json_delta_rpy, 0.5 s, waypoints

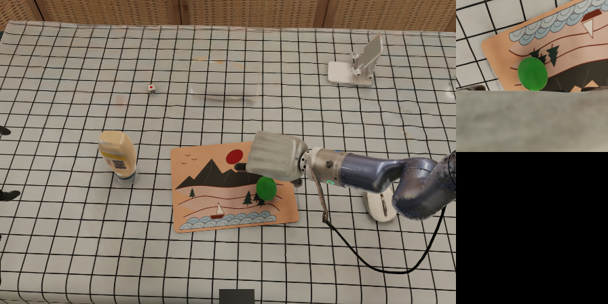R 392 -58 78, 0 0 -100, 25 97 0, 104, tips -21 72 137, -29 161 139, -36 80 97, -44 81 71, -62 81 66. L 344 412 179, 55 -36 -75, 83 16 54, 97, tips 4 72 140, 17 156 145, 22 76 85, 36 80 71, 53 80 66. Camera -23 2 845, 52 3 -85, 4 -100 -1

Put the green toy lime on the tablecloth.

{"right": {"position": {"x": 0.2, "y": 3.4, "z": -3.4}, "rotation": {"roll": -0.1, "pitch": -0.1, "yaw": 0.2}}, "left": {"position": {"x": 0.2, "y": 0.6, "z": 0.4}, "rotation": {"roll": -0.1, "pitch": 0.0, "yaw": 0.1}, "grip": 1.00, "thumb": {"thumb_x": 0.0, "thumb_y": 0.1, "thumb_z": -0.1}, "index": {"index_x": 0.1, "index_y": -0.7, "index_z": 0.2}}}
